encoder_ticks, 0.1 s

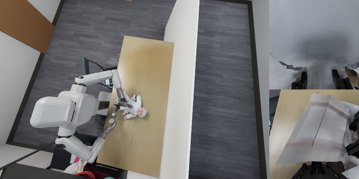R joints 45 41 -98 -98 33 5 16, 244 64 62, -1 82 -58, 100 3 2, 0. L joints -58 33 86 -95 -148 46 80, 321 108 67, -9 3 -100, -34 -94 0, 49. Camera 474 131 1166, -3 15 -99, 99 16 0
2558,2511,928,934,2427,2102,2231,0,1393,2420,3024,972,360,2571,2955,49

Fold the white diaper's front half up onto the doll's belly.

2519,2538,938,908,2433,2063,2169,0,1393,2420,3024,972,360,2570,2955,36
